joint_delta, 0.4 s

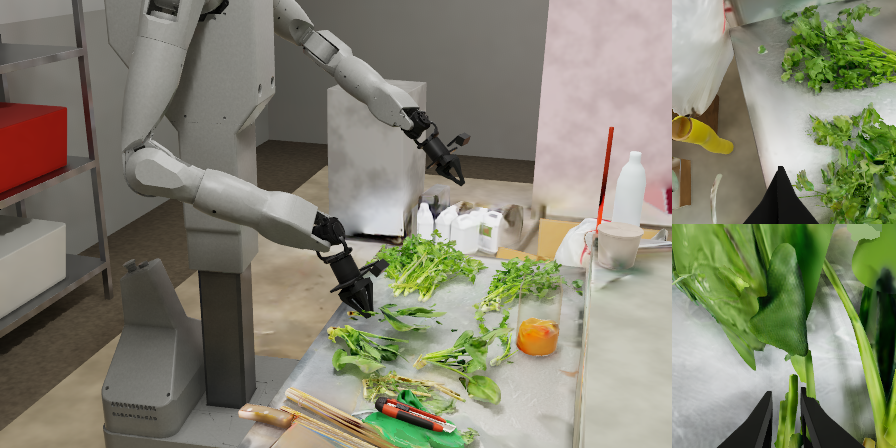R joints 12 -17 13 85 -44 -30 -32, 451 -283 53, 50 -15 -85, -31 -95 -1, 17. L joints 33 51 -66 -86 65 20 -13, 640 233 234, 66 -27 -70, -38 -92 -1, 0. Torso joints -144. Base. Head -17 66. Camera 694 -1955 893, -18 92 -34, 98 19 0

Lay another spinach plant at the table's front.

R484500508440510535525498 E500500
